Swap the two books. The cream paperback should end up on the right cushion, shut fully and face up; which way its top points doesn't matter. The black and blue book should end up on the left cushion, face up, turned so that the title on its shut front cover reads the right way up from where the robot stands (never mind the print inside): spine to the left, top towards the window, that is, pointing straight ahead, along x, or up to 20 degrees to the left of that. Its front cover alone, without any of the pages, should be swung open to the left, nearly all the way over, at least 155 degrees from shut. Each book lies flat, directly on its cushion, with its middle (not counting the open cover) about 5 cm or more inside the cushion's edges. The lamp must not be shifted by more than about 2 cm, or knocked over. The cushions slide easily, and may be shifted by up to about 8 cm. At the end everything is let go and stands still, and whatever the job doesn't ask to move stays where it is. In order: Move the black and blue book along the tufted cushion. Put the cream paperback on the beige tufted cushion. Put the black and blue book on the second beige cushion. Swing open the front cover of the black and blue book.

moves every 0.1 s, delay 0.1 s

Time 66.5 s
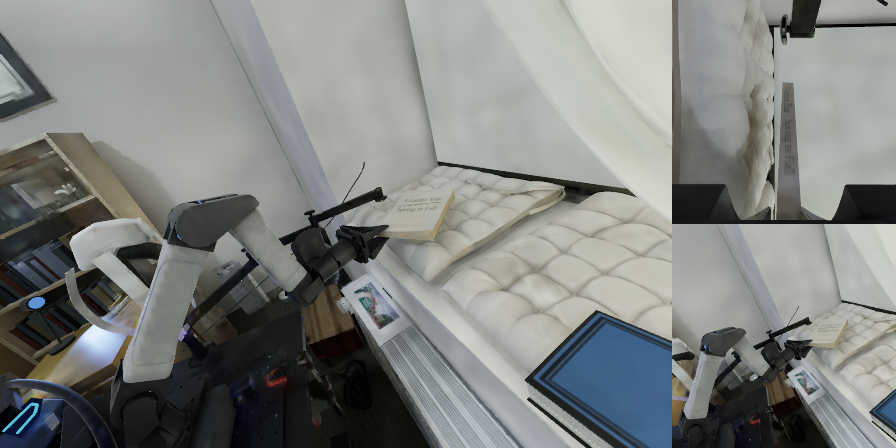C526 R503584387579504561503400503023

hold
hold
hold
hold
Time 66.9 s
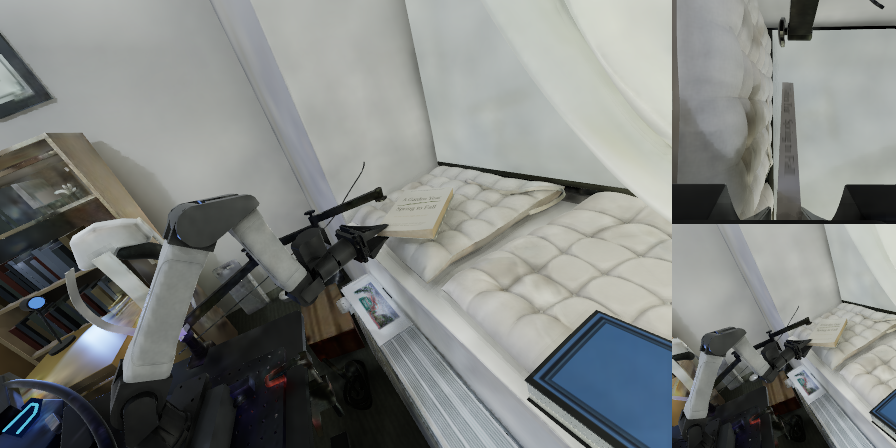C526 R502584387578504562503400502023

hold
R503502492499503500490
R506502484499505500490
R511503471500508500490
R514505460499510501490
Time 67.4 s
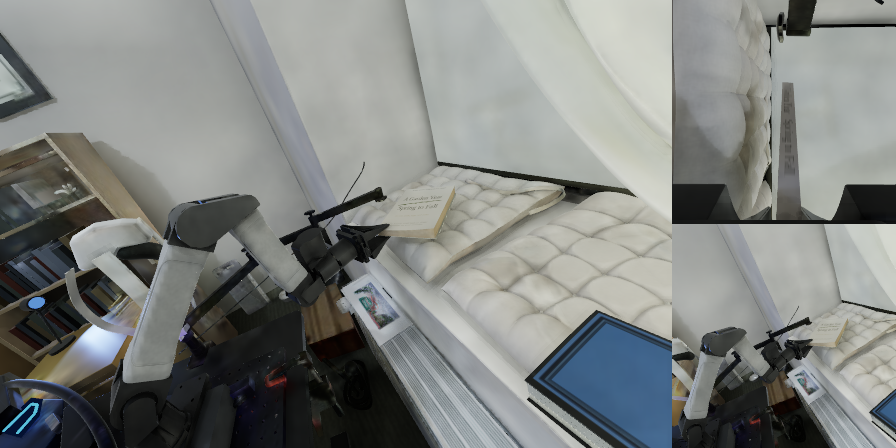C526 R504583385579503561502400502022

R513506462499510502490
R513505461499511502490
R513501461500512501490
R514500458500512500490
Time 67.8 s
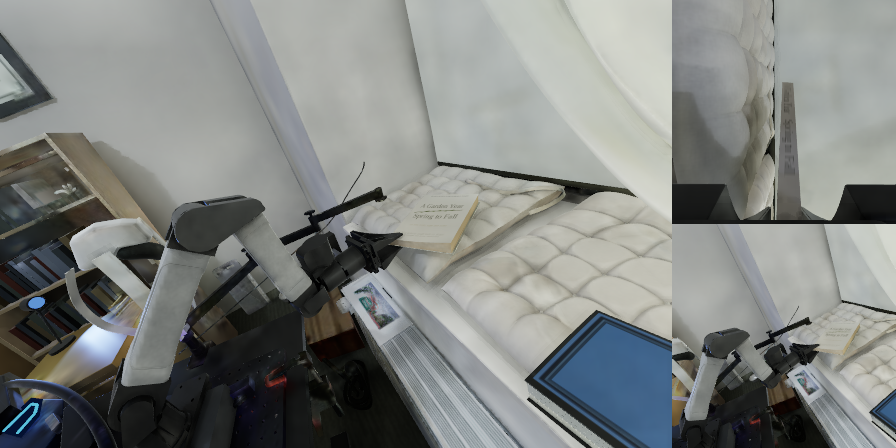C526 R509585373585504553503400503022

R511499465500511500490
R512499464500511500490
R512500462500511500490
R513500459500512500490
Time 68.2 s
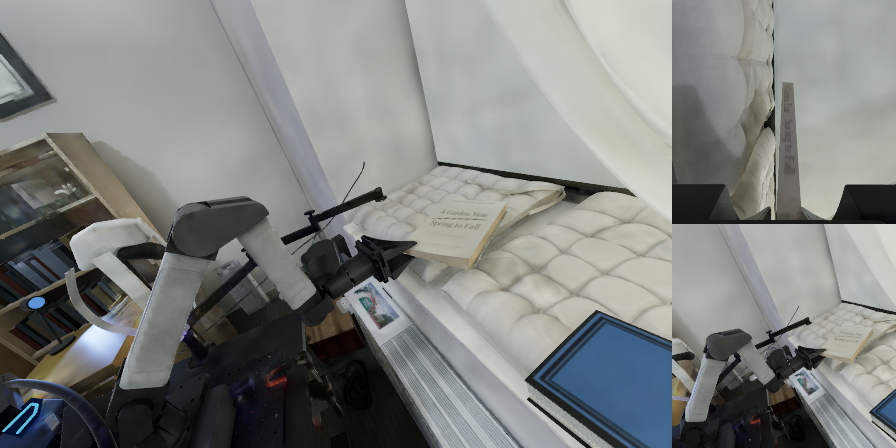C526 R514585362590504544503400503022

R510500464500511500490
R510502463500511501490
R511502462500511501490
R512503459500512501490
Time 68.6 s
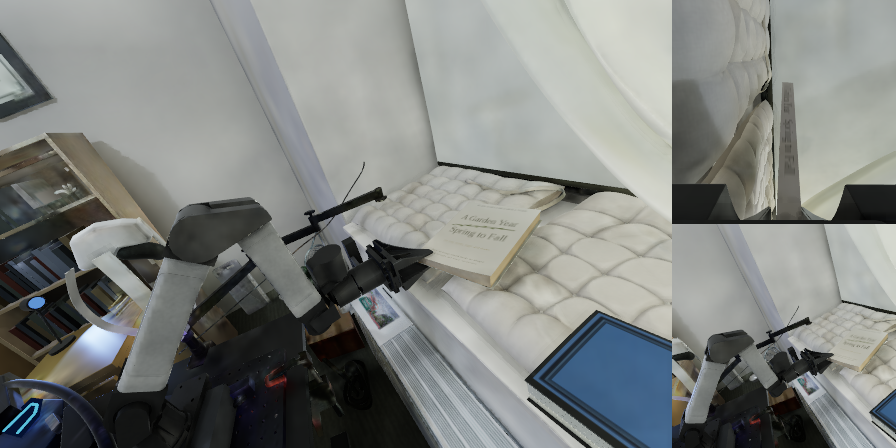C526 R519584351594503534502400502022

R509503467500510501490
R509506470500510502490
R508510474500509502490
R508511477500508502490
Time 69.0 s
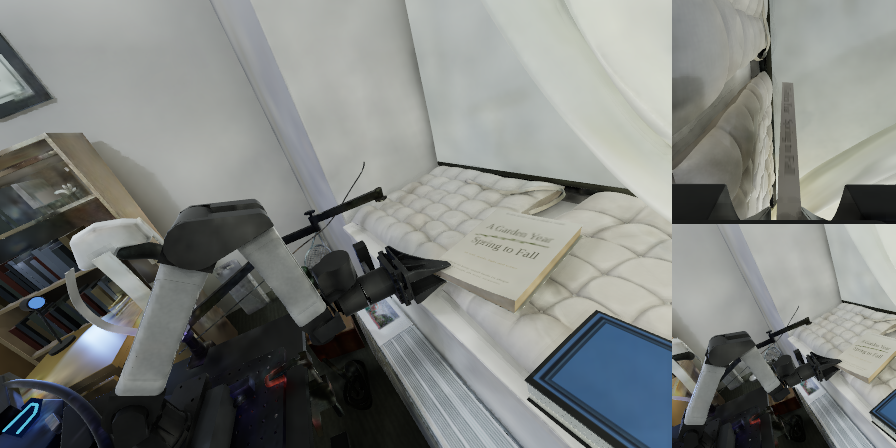C526 R522584340597503525503400502022

R507518483500506503490
R505523489499505504490
R503527496499503505490
R502528498499502505490
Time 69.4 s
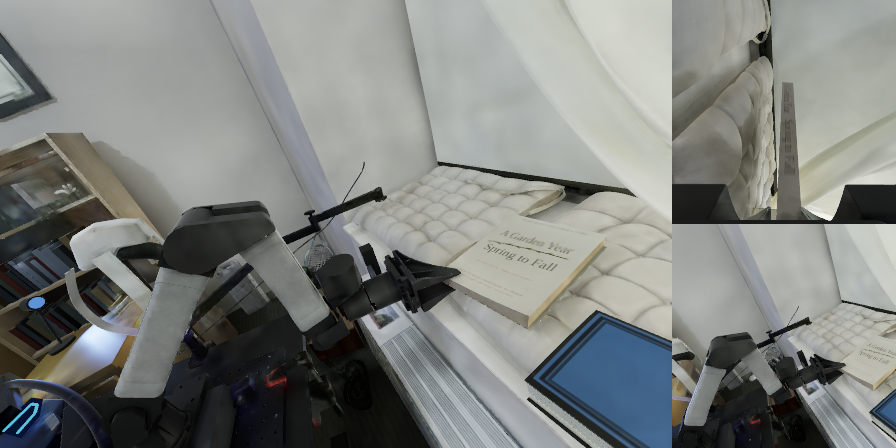C526 R524586335598504520503400502022

R502524499500502504490
R502522499500502504490
R502521499500502503490
R502522499500502503490
